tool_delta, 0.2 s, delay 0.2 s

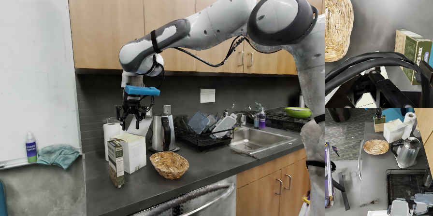R -142 162 660, -8 100 -6, -81 -10 -58, 62. Camera 523, 0 12 99, 100 3 0

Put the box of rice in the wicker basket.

R474545524510500500499
